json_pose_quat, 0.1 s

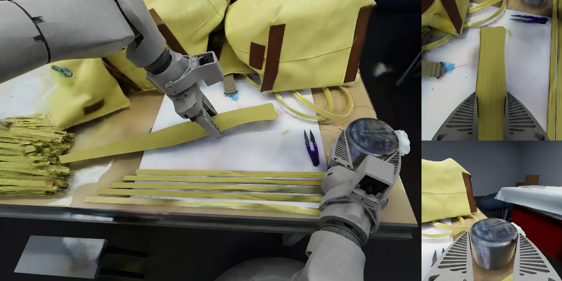R 532 -126 54, 85 -46 -26, -47 -88 0, 97. L 600 223 30, 9 -33 -94, -97 -26 0, 58. Camera 244 131 512, 53 17 -83, 12 -98 -13
{"right": {"position": [0.532, -0.126, 0.054], "rotation": [0.149, 0.771, -0.194, 0.588], "gripper": 0.097}, "left": {"position": [0.600, 0.223, 0.030], "rotation": [0.106, 0.782, -0.598, 0.138], "gripper": 0.058}}

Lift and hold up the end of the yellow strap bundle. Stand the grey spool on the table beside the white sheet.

{"right": {"position": [0.532, -0.130, 0.053], "rotation": [0.151, 0.770, -0.197, 0.587], "gripper": 0.120}, "left": {"position": [0.599, 0.224, 0.028], "rotation": [0.106, 0.782, -0.599, 0.138], "gripper": 0.092}}
